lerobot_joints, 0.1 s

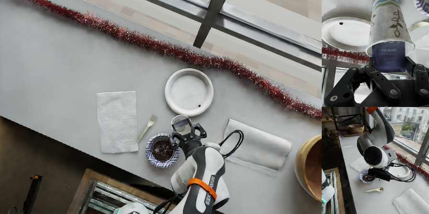R joints 11 -8 -28 -154 87 142 -136, 467 -29 134, 56 52 -65, -68 73 0, 62. Camera 424 49 1065, 8 2 -100, 37 -93 1
{"j1.pos": 11.0, "j2.pos": -7.8, "j3.pos": -28.1, "j4.pos": -154.4, "j5.pos": 87.0, "j6.pos": 141.6, "j7.pos": -136.0, "grip.pos": 71}

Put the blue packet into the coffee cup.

{"j1.pos": 10.9, "j2.pos": -7.4, "j3.pos": -28.2, "j4.pos": -154.1, "j5.pos": 87.0, "j6.pos": 141.3, "j7.pos": -136.0, "grip.pos": 27}
